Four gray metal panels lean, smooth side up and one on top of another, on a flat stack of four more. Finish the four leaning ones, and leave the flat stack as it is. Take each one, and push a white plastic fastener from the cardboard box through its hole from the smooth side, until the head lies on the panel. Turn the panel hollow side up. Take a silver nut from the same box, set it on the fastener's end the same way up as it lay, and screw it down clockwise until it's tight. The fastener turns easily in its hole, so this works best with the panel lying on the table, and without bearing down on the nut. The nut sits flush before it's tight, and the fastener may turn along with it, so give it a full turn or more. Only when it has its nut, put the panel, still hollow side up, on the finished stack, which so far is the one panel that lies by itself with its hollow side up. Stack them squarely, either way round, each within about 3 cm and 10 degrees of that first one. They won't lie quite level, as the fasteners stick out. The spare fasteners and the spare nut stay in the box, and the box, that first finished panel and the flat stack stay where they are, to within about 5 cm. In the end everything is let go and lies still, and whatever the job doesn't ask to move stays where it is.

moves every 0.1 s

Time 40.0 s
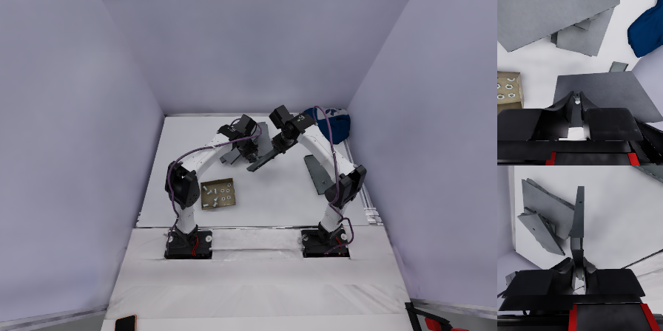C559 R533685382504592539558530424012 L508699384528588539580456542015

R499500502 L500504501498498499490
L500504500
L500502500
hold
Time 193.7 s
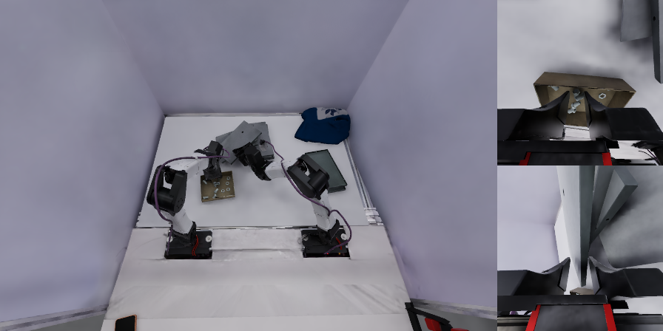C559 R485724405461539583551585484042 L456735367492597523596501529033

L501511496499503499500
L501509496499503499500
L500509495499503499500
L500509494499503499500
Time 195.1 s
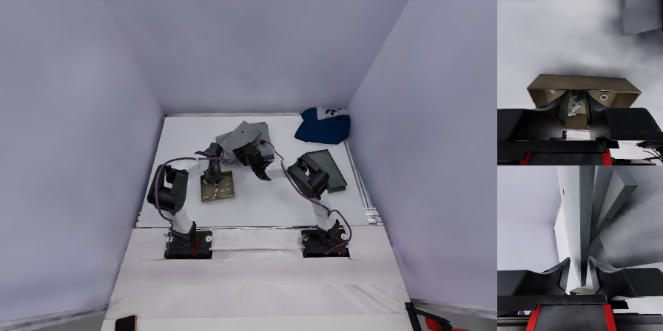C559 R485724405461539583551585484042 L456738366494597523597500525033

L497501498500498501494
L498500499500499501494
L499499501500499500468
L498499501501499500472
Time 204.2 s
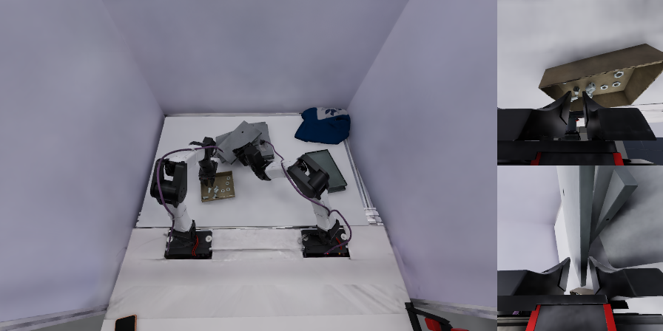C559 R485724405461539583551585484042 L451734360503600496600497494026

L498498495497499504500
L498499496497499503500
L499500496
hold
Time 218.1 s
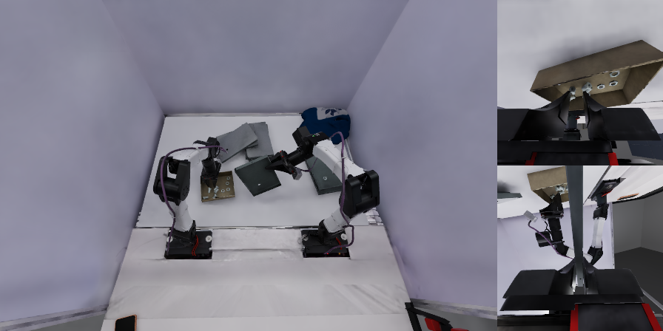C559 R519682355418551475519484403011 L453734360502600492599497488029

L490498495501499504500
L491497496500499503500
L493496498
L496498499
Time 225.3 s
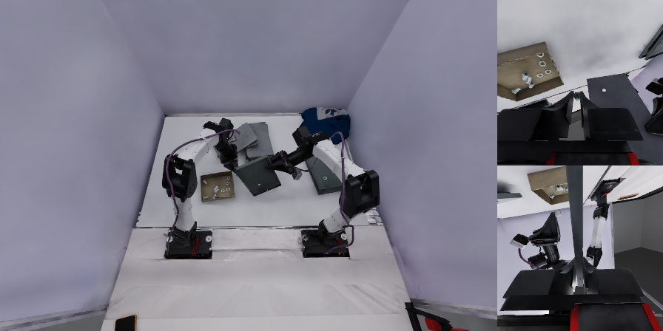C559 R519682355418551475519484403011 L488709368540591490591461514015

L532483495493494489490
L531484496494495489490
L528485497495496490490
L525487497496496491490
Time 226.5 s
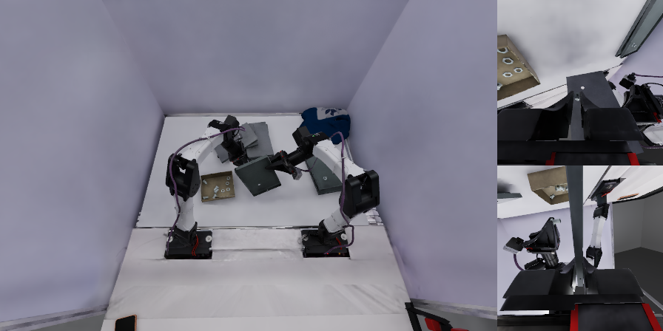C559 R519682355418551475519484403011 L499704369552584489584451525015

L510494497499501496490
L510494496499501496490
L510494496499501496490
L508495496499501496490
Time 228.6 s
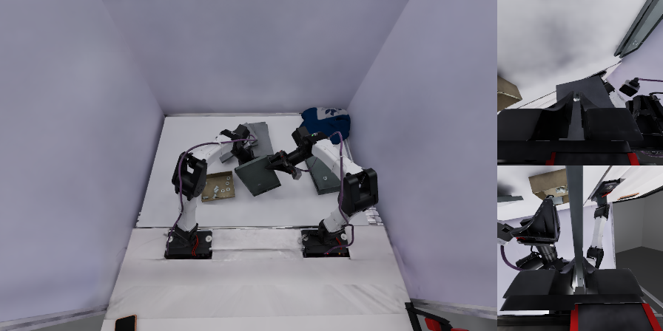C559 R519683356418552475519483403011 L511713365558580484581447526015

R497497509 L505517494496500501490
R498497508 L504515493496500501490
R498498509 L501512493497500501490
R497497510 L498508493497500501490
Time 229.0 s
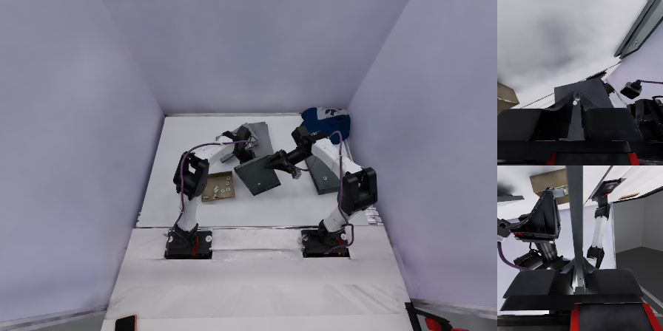C559 R518683357418552475519483403011 L513715365558580484581447527015

R497497509 L496505494497500502490
R498497507 L495502495
R498497506 L495502495
R499497505 L495502495
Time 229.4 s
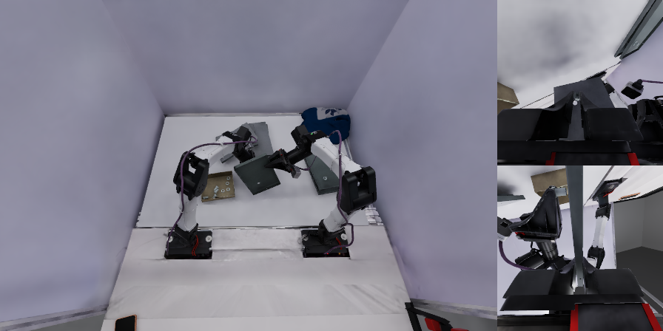C559 R518683358418552475519483403011 L513715365558580484581447527015

R499497505 L495502495
R499498504 L495502495
R499499503 L496502495
L496502497
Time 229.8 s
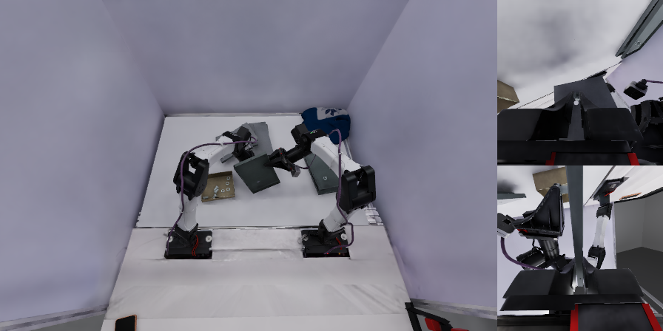C559 R518682359418551475519484403011 L512715364557580482581448528015

L497502498
L498502499
L498502500
L499501500
L499501500
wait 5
R500500500 L498500500
R500500501 L497499499
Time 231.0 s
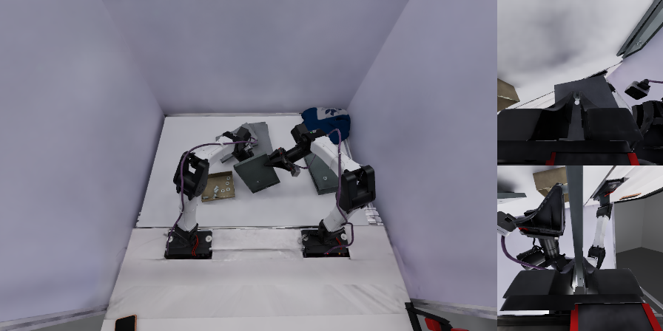C559 R518682359418551475519484403011 L512716363557580481581449528015

L496497499501500499490
L496495499
L497494500
L499492502503500498490
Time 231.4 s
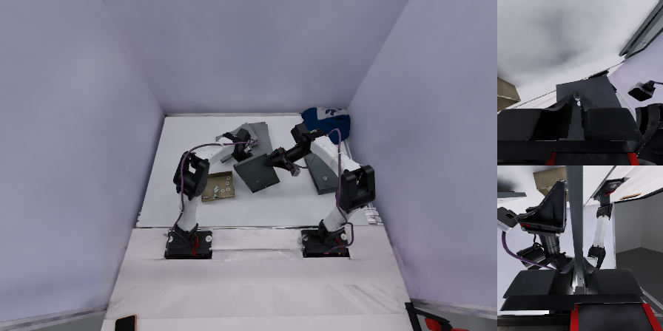C559 R518682359418551475519485403011 L511717362556581480582451529015

L499491503503500498490
L499491503503500498490
L500491503503500498490
L500491502503500498490
L501493502
L501497501
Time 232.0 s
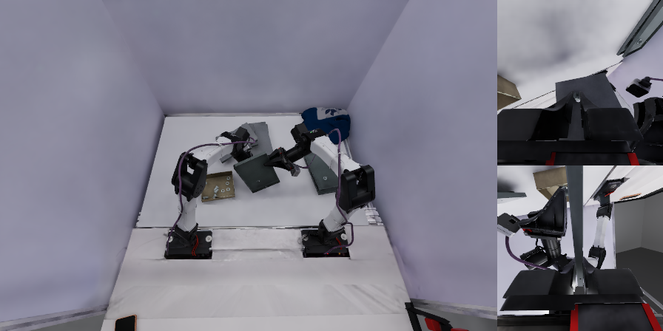C559 R518682359418551475519485403011 L511715362557580482581449528015

hold
L501502501
hold
L501502501
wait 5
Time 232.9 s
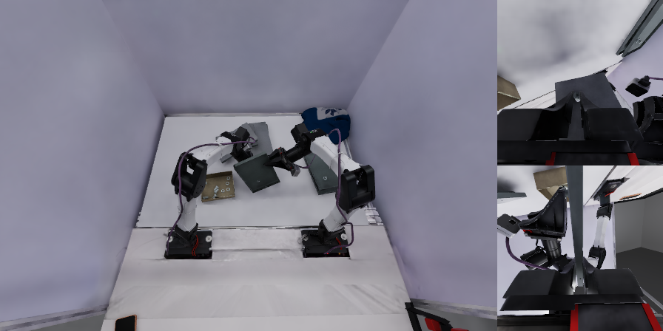C559 R518682360418551475519485403011 L511714363557580482581448528015

hold
R499501502
R499501505
R498501507
R498501508
R498501506
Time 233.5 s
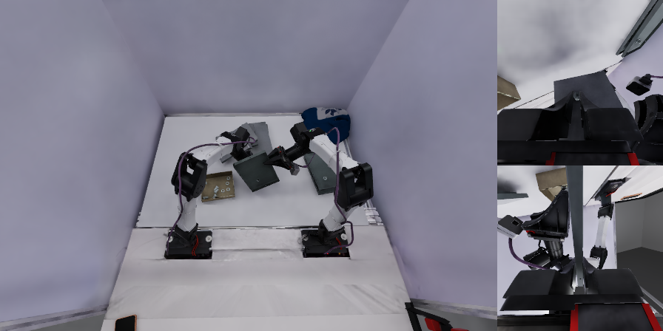C559 R517683362418552475519484403011 L511714363557580482581448528015

R499500505
R499500504
R499499503
R499499503 L500501499
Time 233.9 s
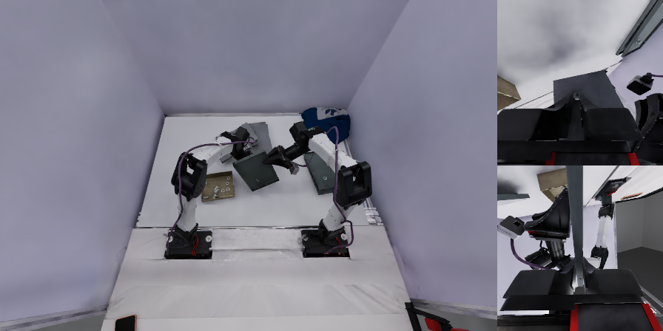C559 R517683363418552475519483403011 L511714363557580483581448528015

R499499503
R499500504 L501501497
R499500504 L501501496
R499500505 L501500495
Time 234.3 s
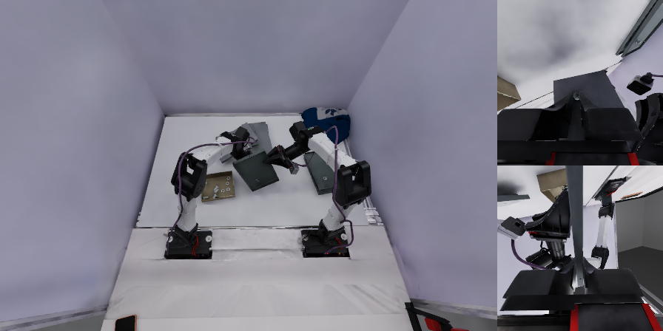C559 R517683363418552474519482403011 L511715363558580483581448528015

R499500505 L501500494
R499499506 L500499493
R498499506503500500490 L500498492
R499497506503500501490 L500497492
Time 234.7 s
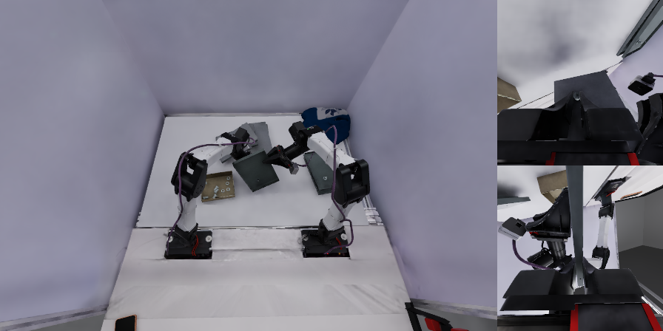C559 R517684364419552473519480404011 L511716363558580483581448528015

R499497505504500501490 L501495493
R499496505504500501490 L500494493
R499496504504500501490 L500494493
R499496504504500501490 L500494493
R499496504504500501490 L500494493
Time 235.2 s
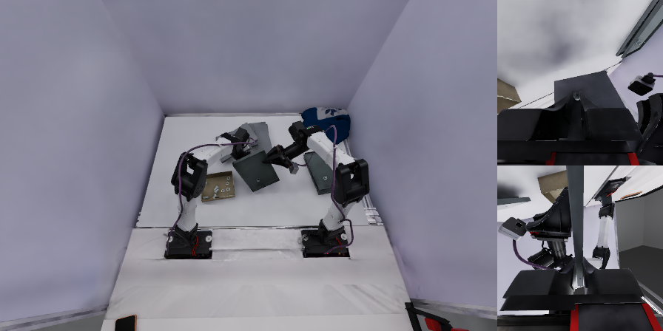C559 R517684364419552473519480404011 L511716363558580483580448528015

R499497504504500501490 L499495493
R499497503504500501490 L499495493
R500498503504500501490 L499496493
R500499503503500501490 L500497494
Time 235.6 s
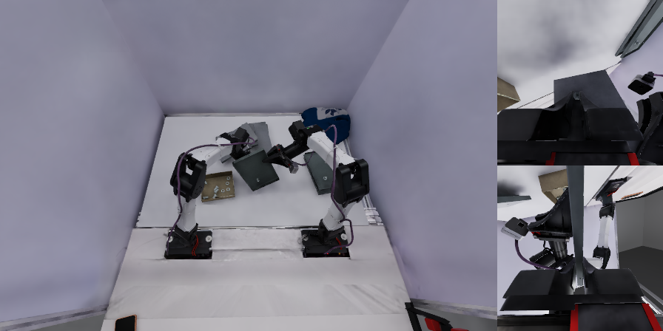C559 R516684364419552474519482404011 L511715363558580484580447528015

L501498495
L501499496
L500499496
R500500500500500500490 L500500500500500500490
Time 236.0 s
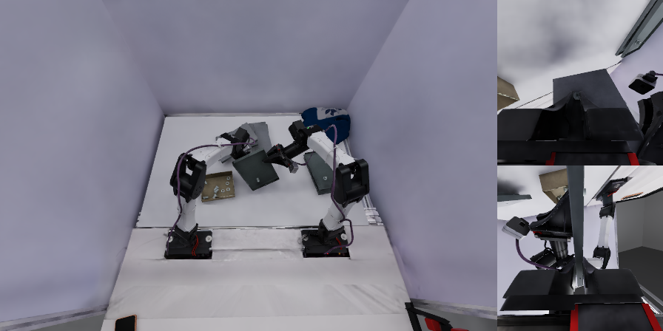C559 R516684365418552474519482403011 L511715362558580484580448528015

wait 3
L500501502500500500516
L499501504500500500516
L499501506500500500521
L502499507500500498509
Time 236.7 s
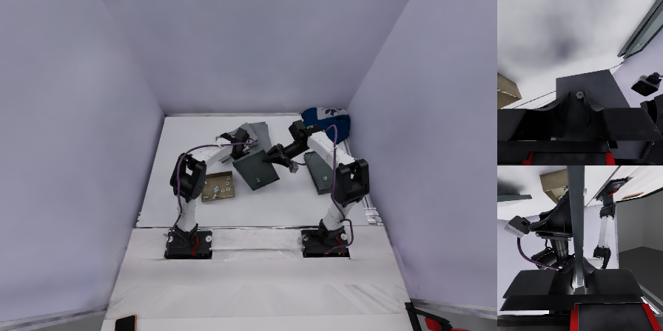C559 R516684365418552475519482403011 L510715362555582484582450529033

L502498509501501497507
L503496510501501496500
L500495518501501496500
L496493527501501496500
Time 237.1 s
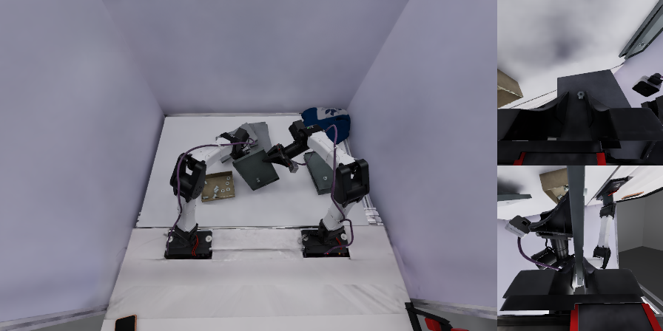C559 R516683365418551475519483403011 L509715362554582483582451529037

L491492538501501495500
R500502498 L486495544501501496500
R501502496497500498490 L479505532500494501500
R501502495495500498490 L472514518499487507500
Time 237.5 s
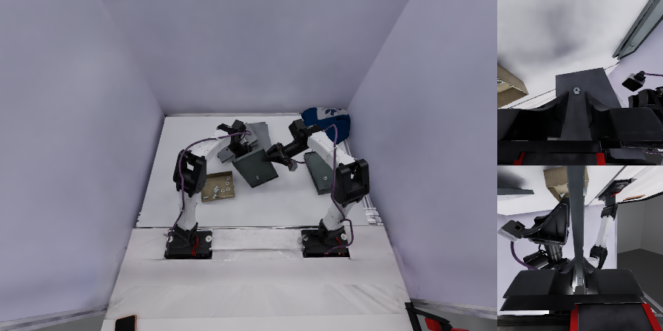C559 R516683366417551477519487403011 L506711369556581482581451531037

R501502494495500498490 L469519504498483511500
R501502495495500498490 L468517502500479513500
R501502495496500498490 L470511509505477513500
R501501496496500499490 L470511513507475514500
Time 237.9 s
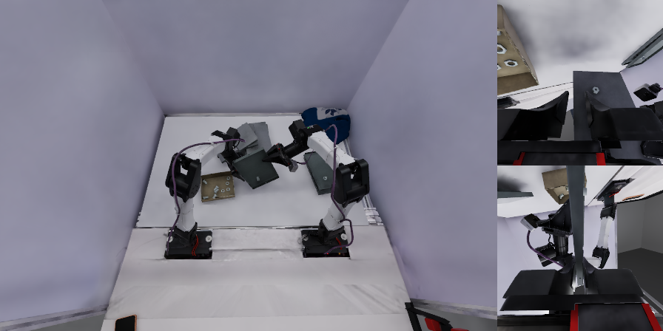C559 R516684365418552476519485403011 L498716361547586482582465546037

R500501498 L469513516506474515500
L468516517505473516500
R501502496506503498490 L467518516505473516500
R503504492514505496490 L466518515504473516500
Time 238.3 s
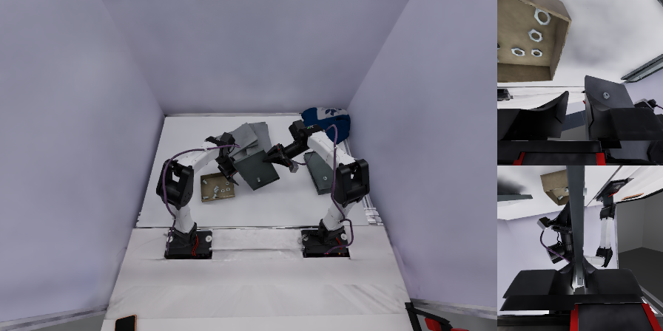C559 R517684365419553476518484403011 L490719357536592489575478562037

R506505487520507494490 L466517514504473517500
R507503486525508493490 L466516515505473517500
R504502489527508493490 L465517513505473517500
R503506494527508492490 L464517511504472517500
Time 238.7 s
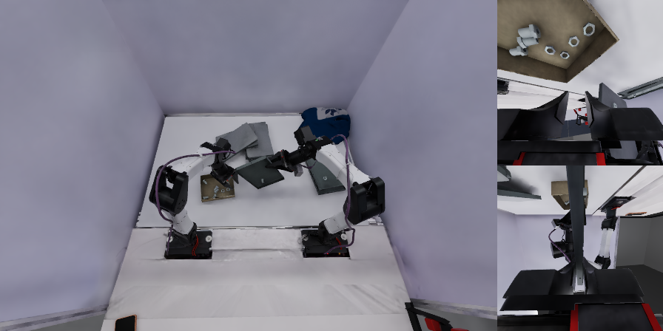C559 R520684358422561492512503401011 L481722353523597493564491577037

R503510497526509491490 L464516512504472517496
R504511499527510490490 L464516512504472518500
R504510500528510490490 L464518510503473518500
R505507501529510490490 L463520508502474517500
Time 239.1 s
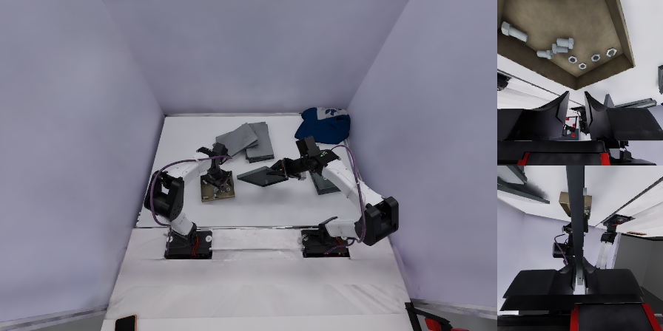C559 R522687352428569509509522403011 L474725351511599495547499588034

R503504508536496490490 L469527510503479514500
R501502515542482489490 L475534512503484511500
R499501519548470487490 L483528516505489508500
R498500519552462486490 L488519521506492505500
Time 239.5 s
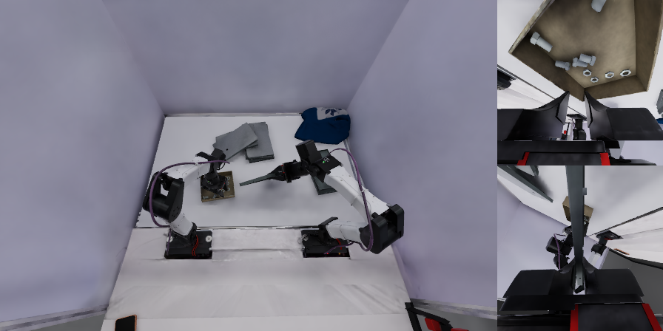C559 R523689350433572517528546416011 L469730347504600492537506593034

R497495518555458486490 L490515523507494505500
R497493517557456487490 L490515523507494505500
R498495515556455486490 L490515522507494505500
R498498515556455485490 L490515522507494505500
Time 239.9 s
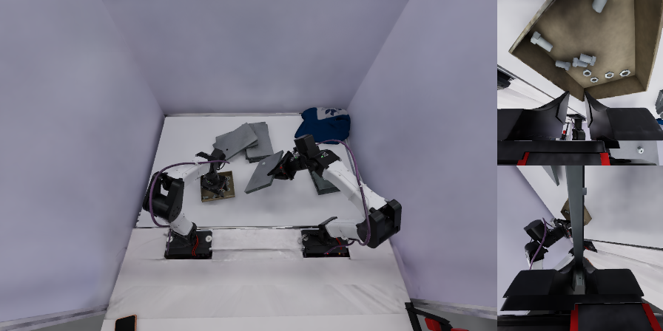C559 R523688352432571520561569460011 L469730347504600492536506593034

R497498514555454484490 L490515522507495505500
R497498514555454484490 L490515522507495505500
R498498515555454484490 L490515522507495505500
R498498516555455484490 L490515522507495505500
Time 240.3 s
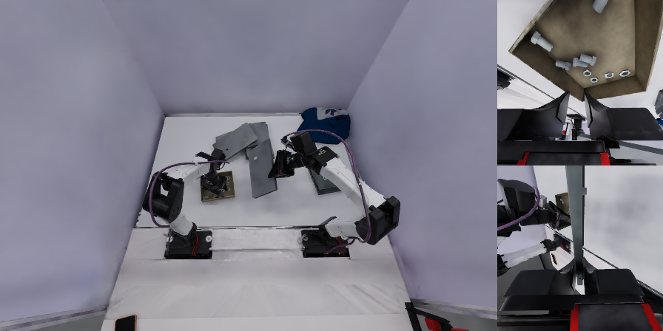C559 R523688351432571519574564521011 L469730347504600492535506593034

R498498517555455484490 L490515522507495505500
R497497518555455485490 L490515522507495505500
R497496520556455485490 L490515522507495505500
R497494521556455486490 L490515522507496505500
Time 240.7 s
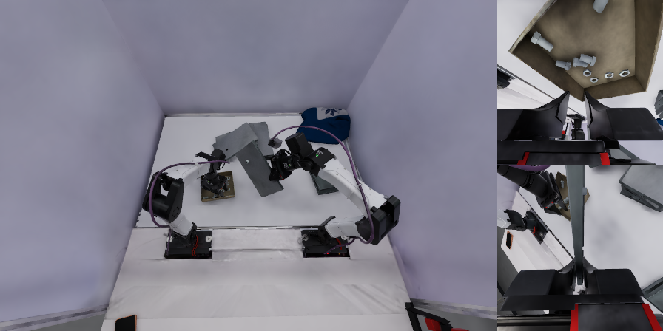C559 R523690350434573518558535573011 L469730347504600492535506593034

R499495516550469485490 L490515522507496505500
R501496511545483485490 L490515522507496505500
R504499506540495485490 L490516522507496505500
R506502507538503486490 L490515522507496505500
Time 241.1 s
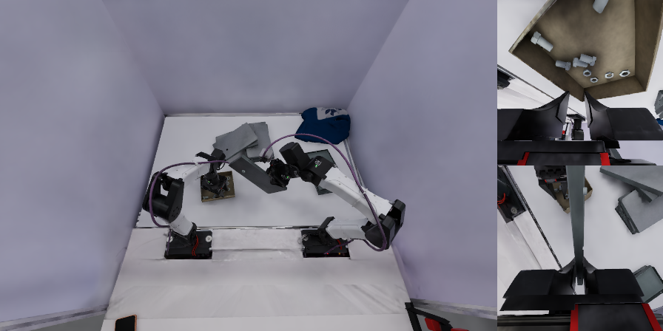C559 R524692345440576525539500592011 L469730347504600492535506593034

R506503512536508486490 L490515522507496505500
R505503516536511487490 L490515522507496505500
R505500516536513487490 L490515522507496505500
R505498516536514488490 L490515522507496505500
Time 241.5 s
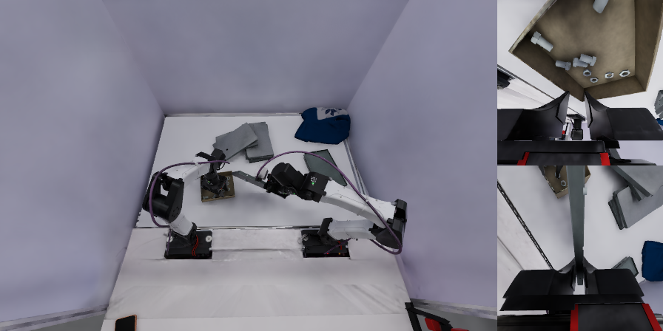C559 R526697340455579541533472590011 L469730347504600492535506593034

R506497516535516488490 L490516522507496505500
R506497515534517489490 L490515522507496505500
R507499514534519489490 L490515522507496505500
R509504511533519487490 L490515522507496505500
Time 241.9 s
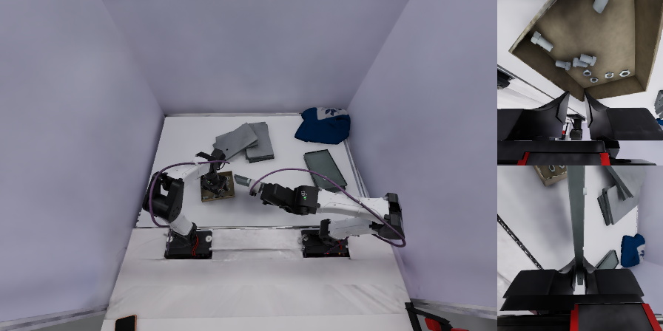C559 R527700337468574559528448580011 L469730347504600492535506593034

R513507508532519485490 L490515522507496505500
R516507506531519484490 L490515522507496505500
R518506506531519483490 L490515522507496505500
R518504505532518483490 L490515522507496505500
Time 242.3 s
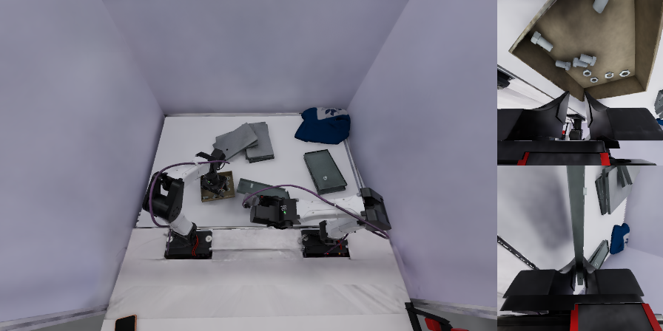C559 R530708333490569572520431569011 L469730347504600492535506593034

R516500505532516485490 L490515522507496505500
R511494505531512488490 L490515522507496505500
R508488508529509493490 L490515522507496505500
R505486511526505496490 L490516522507496505500
